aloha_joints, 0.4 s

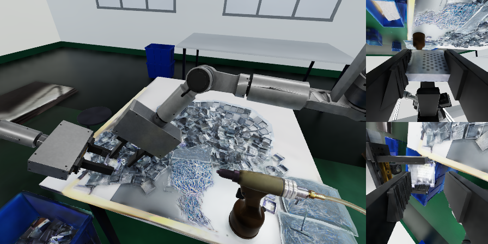R joints 36 81 0 -53 117 54 64, 578 154 262, 0 64 -77, 2 -77 -64, 43. L joints -10 12 -12 -108 -144 39 -115, 577 194 236, 3 -88 -47, 100 1 3, 40. Base. Camera 251 -2 624, 81 -1 -59, 1 -100 3
[-0.178, 0.213, -0.217, -1.887, -2.506, 0.673, -2.012, 0.56, 0.622, 1.415, -0.008, -0.930, 2.040, 0.935, 1.109, 0.59, 0.000, 0.000, 0.000]

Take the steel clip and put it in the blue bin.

[0.079, 0.145, -0.022, -1.887, -2.237, 0.648, -1.708, 0.40, 0.622, 1.415, -0.009, -0.930, 2.040, 0.935, 1.109, 0.61, 0.000, 0.000, -0.002]
